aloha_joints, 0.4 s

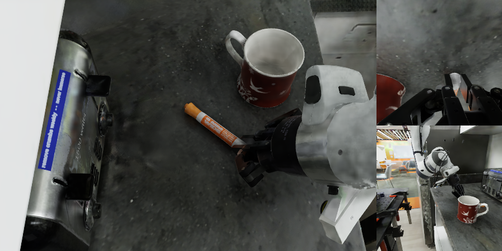R joints 57 55 -44 -133 -19 192 87, 562 39 24, 42 -34 -84, 62 78 0, 18. Camera 631 282 558, 3 -46 -89, -100 -7 0
[0.988, 0.961, -0.775, -2.317, -0.324, 3.350, 1.520, 0.21]

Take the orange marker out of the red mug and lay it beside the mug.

[1.007, 0.919, -0.794, -2.344, -0.331, 3.336, 1.511, 0.57]
